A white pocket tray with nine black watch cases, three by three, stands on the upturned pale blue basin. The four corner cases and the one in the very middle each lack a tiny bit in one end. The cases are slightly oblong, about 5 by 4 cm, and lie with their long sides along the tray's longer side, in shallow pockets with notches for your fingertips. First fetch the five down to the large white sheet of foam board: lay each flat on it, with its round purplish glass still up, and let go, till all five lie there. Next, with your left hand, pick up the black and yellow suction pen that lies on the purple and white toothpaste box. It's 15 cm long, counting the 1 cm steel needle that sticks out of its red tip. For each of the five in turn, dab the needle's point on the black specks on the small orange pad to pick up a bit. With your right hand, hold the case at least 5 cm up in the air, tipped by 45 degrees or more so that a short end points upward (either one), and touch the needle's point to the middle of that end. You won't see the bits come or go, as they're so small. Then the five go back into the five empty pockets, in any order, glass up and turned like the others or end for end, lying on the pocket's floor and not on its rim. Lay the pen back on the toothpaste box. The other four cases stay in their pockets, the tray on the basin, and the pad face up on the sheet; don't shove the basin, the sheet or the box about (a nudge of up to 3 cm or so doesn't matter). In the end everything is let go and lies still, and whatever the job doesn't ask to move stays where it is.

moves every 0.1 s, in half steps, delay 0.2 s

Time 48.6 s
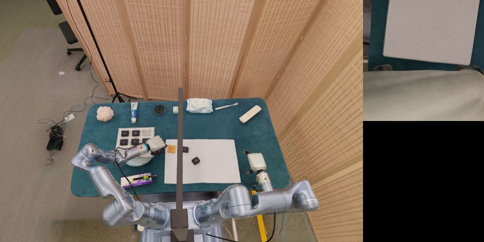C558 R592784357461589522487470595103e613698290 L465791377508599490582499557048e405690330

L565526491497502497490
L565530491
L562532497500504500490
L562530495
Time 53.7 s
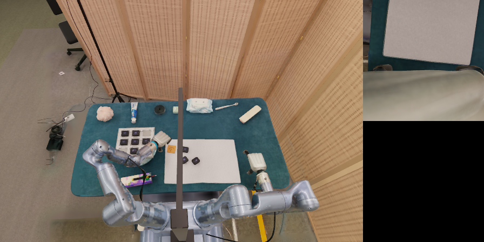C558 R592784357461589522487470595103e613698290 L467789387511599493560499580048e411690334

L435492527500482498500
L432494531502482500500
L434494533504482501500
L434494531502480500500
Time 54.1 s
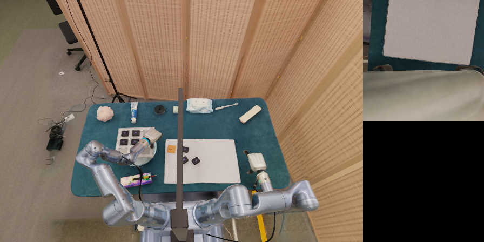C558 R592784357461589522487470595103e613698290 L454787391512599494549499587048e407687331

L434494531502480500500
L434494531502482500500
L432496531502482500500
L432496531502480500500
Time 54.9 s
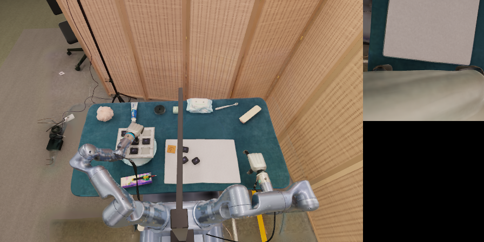C558 R592784357461589522487470595103e613698290 L426787402513599497524499597048e402687328

L436494531502482500500
L461496518502488500500
L470498514502490500500
L466500517500490500500
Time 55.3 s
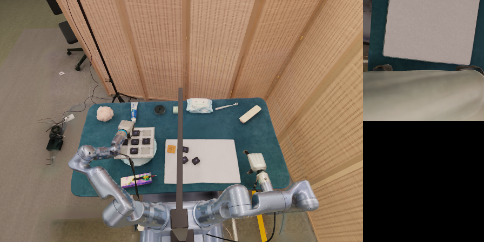C558 R592784357461589522487470595103e613698290 L414786407512599499513499599048e401687327

L461498520502488500500
L477498513502492498500
L484504509502494498500
L484508509
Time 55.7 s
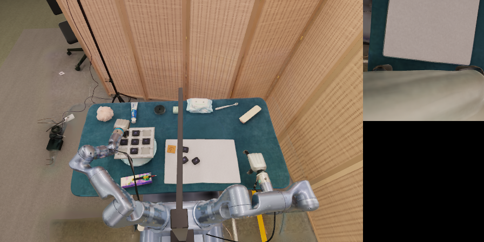C558 R592784357461589522487470595103e613698290 L408787409512599500507499600048e401689327

L488508510500496500500
L490506508
L492504509502496500500
L490506508
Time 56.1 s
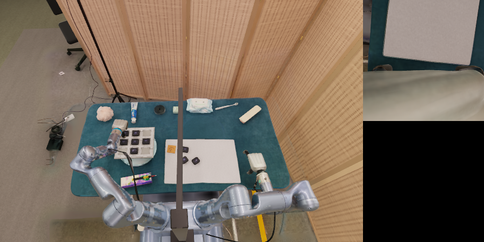C558 R592784357461589522487470595103e613698290 L405789410512599500504500600048e401691327

L488506508
L492502509502496498500
L499500506
L501496504
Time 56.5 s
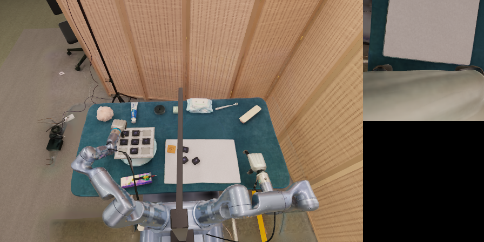C558 R592784357461589522487470595103e613698290 L402791411512599500502499600048e401692328

L501494506
L501496506
L501496506
L501496504
L503496503
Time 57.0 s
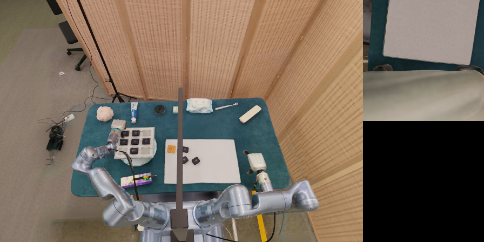C558 R592784357461589522487470595103e613698290 L402791411512599501501499600048e401693328

hold
hold
hold
hold
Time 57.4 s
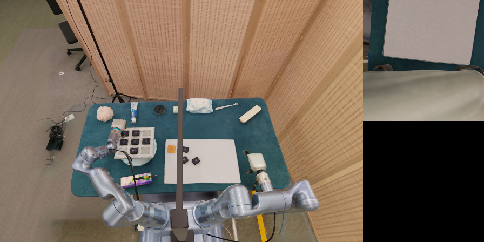C558 R592784357461589522487470595103e613698290 L403790412513599501501498600048e402693328

L500506500
L500512500
L498514500
L498514500
L498516502
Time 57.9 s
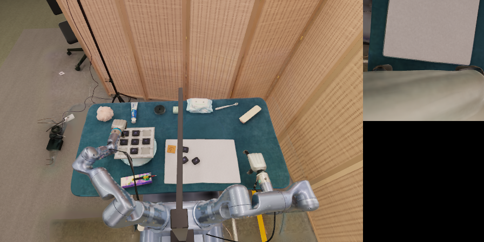C558 R592784357461589522487470595103e613698290 L403792412512599501502498600048e402694328

L498514500
L498510498500500500495
L498508498500500500495
L498508498
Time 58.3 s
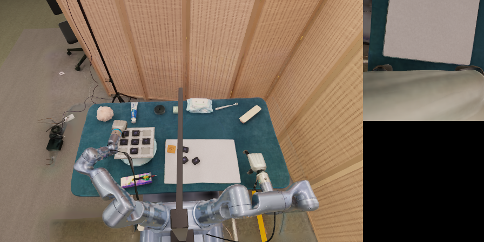C558 R592784357461589522487470595103e613698290 L403794412512599502502498600046e402697328

L498506498
L498504498
hold
hold
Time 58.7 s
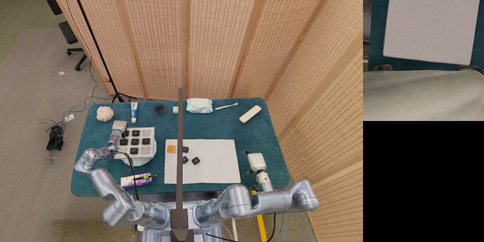C558 R592784357461589522487470595103e613698290 L403795412512599502502498600043e402697328

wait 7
L500498500
hold
L500498500500500500482
L500498500500500500482
L500498500500500500488
L500498500500500500488
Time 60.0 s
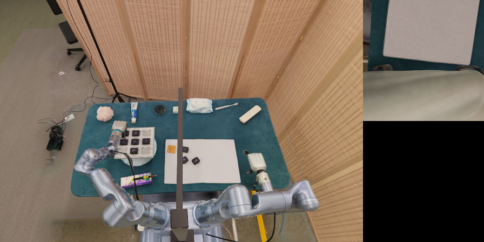C558 R592784357461589522487470595103e613698290 L403795412513599502501498600040e402697328

L500498500500500500488
hold
L500502500
L502506500
L502508500
L500500500
L500500500
hold
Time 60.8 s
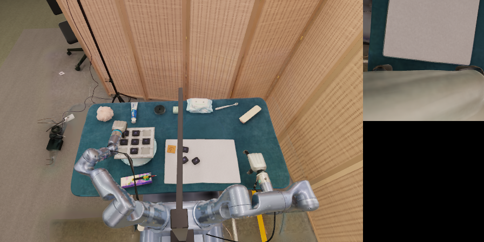C558 R592784357461589522487470595103e613698290 L403795412512599502501498600040e402698328

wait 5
L500494500
L500488500
L506478499
L508474500
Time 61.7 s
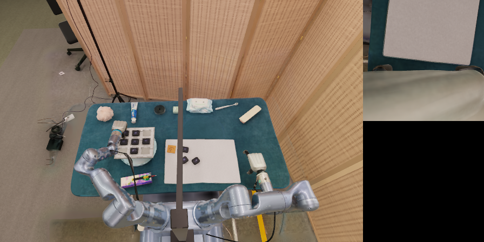C558 R592784357461589522487470595103e613698290 L403794412513599502501498600040e402696328

L520474500502504500490
L529476498
L544484493502506500490
L553488493502508500490
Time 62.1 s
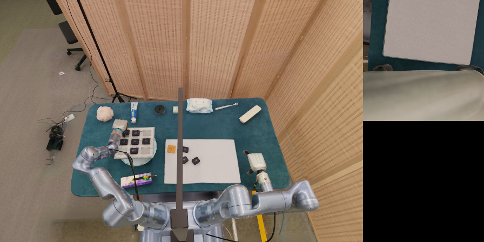C558 R592784357461589522487470595103e613698290 L407790411513599501503498600040e402692329

L559494490500508500490
L563496491500508500490
L565496491502508500490
L568498490502508500490
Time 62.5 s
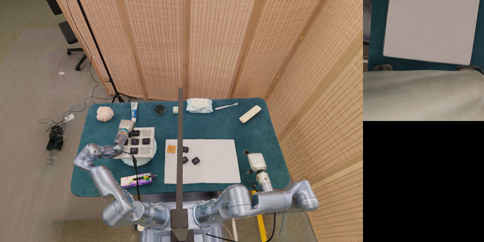C558 R592784357461589522487470595103e613698290 L419788409513599501509498600040e406689331

L568500490500508500490
L568500490500508500490
L566498489500508500490
L568500488500508500490
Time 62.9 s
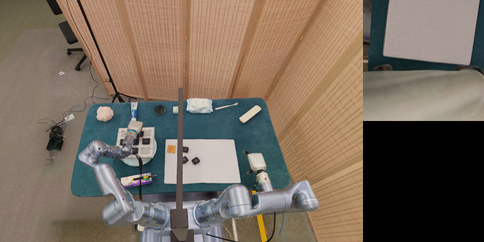C558 R592784357461589522487470595103e613698290 L433788407513599500515498599040e411689334

L568498490500508500490
L568500488500510500490
L568498490502510500490
L570500488502508500490
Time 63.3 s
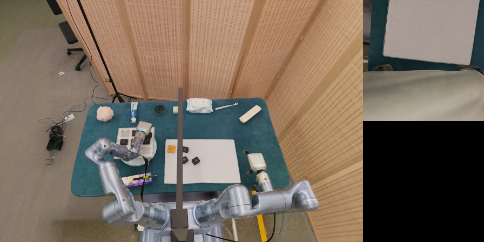C558 R592784357461589522487470595103e613698290 L446789405512599499521498598040e417689338

L570502488500508500490
L568506488500508500490
L566508489500510500490
L568512488500510498490
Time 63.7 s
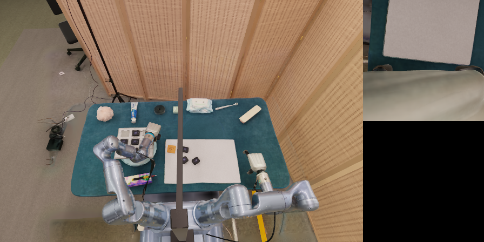C558 R592784357461589522487470595103e613698290 L460789402512599499527498596040e424691340

L565514491502508500490
L563518491502508500490
L563518491502508500490
L563520491500508500490
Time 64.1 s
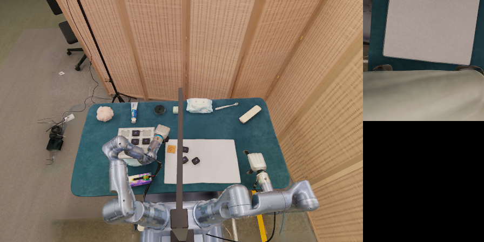C558 R592784357461589522487470595103e613698290 L474793400512599498533498594040e431695342

L566518489500508500490
L564520489502508500490
L564520489502508500490
L561520491500508500490
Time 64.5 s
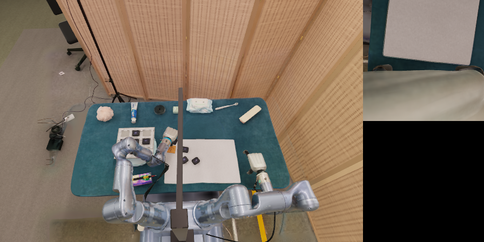C558 R592784357461589522487470595103e613698290 L487797397512599497539498592040e440700343

L563518491500508498490
L564520489500510500490
L564522489500510500490
L566520489502508500490
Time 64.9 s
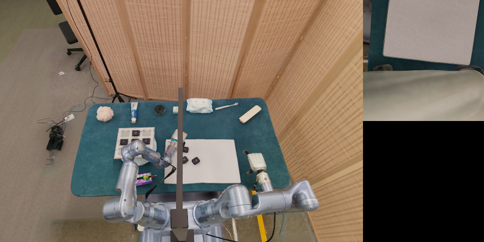C558 R592784357461589522487470595103e613698290 L499802395512599496545498589040e448706342

L564522487502508500490
L564522487500508500490
L536512493
L529514496500504500490
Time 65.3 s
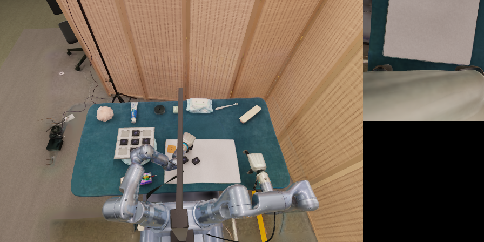C558 R592784357461589522487470595103e613698290 L513807393511599496550498587040e456711340

L529520498502504500490
L534524493500506500490
L521514496
L512512501
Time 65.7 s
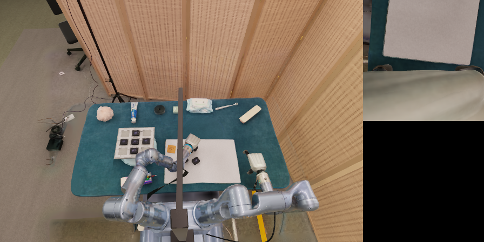C558 R592784357461589522487470595103e613698290 L519811391511599495553498585040e461715337

L508516502
L509518498
L506514499
L504512501
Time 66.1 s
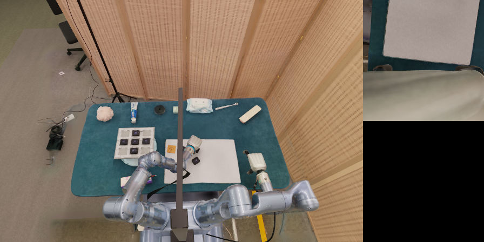C558 R592784357461589522487470595103e613698290 L521814391511599495553498585040e464719335

L502512500
L500512500
L498512502
L498506502
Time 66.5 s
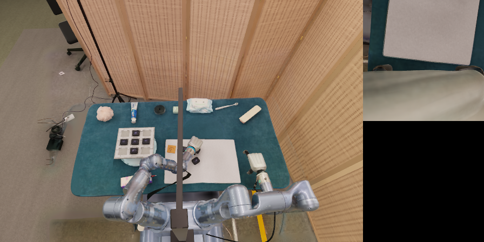C558 R592784357461589522487470595103e613698290 L522816391512599496553498585040e465721333

hold
hold
hold
hold
